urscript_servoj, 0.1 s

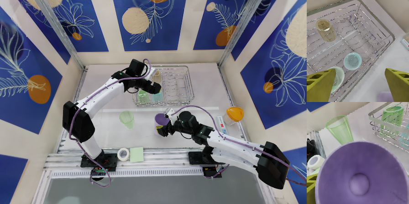R joints 49 53 18 5 -12 10, 176 -52 129, 41 78 -48, 79 -56 -23, 82. L joints -35 102 91 -38 16 -3, 369 -8 220, 37 -58 -72, -65 -72 25, 85. Camera -118 -7 854, 51 0 -86, -2 -100 -1
servoj([0.8570, 0.9184, 0.3212, 0.0922, -0.2070, 0.1667]) # right
rq_move(30) # right
servoj([-0.6044, 1.7748, 1.5879, -0.6572, 0.2814, -0.0604]) # left
rq_move(21) # left

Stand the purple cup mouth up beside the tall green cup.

servoj([0.9297, 1.1162, 0.4146, 0.2286, -0.1042, 0.0970]) # right
rq_move(143) # right
servoj([-0.6294, 1.8882, 1.7008, -0.7948, 0.2037, 0.0340]) # left
rq_move(24) # left
